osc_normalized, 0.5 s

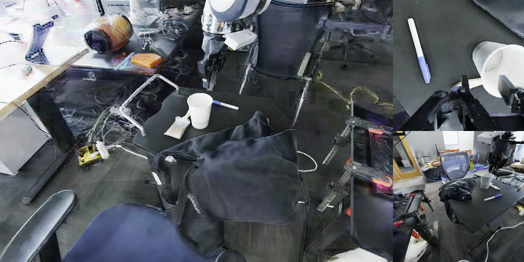R 678 -9 151, 3 14 -99, 17 98 14, 42. Camera 425 591 547, 33 -64 -69, -90 -44 -2

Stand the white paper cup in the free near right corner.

[-0.002, 0.002, -0.002, 0.000, 0.000, 0.000, 0.05]
